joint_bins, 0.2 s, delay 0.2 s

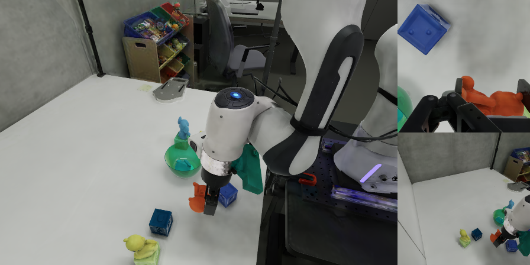R joints 29 25 -1 -144 -11 175 30, 415 228 122, 10 3 -100, -15 99 1, 69. Camera 347 554 663, 22 -73 -65, -96 -29 0

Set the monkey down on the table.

137 142 125 135 130 133 128 87
